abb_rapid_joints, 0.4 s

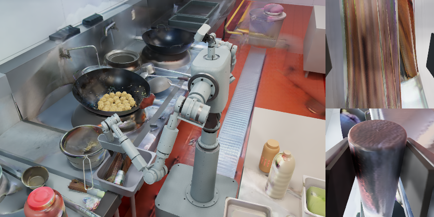R joints 106 -53 -150 -80 -47 106 -130, 269 -677 68, 42 -91 0, 22 10 -97, 33. L joints -106 -67 103 -117 -45 111 56, 426 392 186, 1 -31 -95, -100 -3 0, 75. Camera -288 1453 1381, 31 -77 -56, -93 -37 0
T_ROB_R: MoveAbsJ [106.2,-53.0,-150.5,-79.8,-46.7,105.6,-130.3], vmax, fine, tool0;
T_ROB_R: g_MoveTo 33.4;
T_ROB_L: MoveAbsJ [-106.4,-67.5,102.6,-117.3,-45.3,111.3,56.4], vmax, fine, tool0;
T_ROB_L: g_MoveTo 75.0;

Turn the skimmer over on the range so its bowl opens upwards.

T_ROB_R: MoveAbsJ [102.2,-56.0,-149.2,-75.0,-64.5,106.3,-101.7], vmax, fine, tool0;
T_ROB_R: g_MoveTo 0.0;
T_ROB_L: MoveAbsJ [-108.0,-65.6,97.7,-120.0,-49.5,115.6,53.4], vmax, fine, tool0;
T_ROB_L: g_MoveTo 73.6;
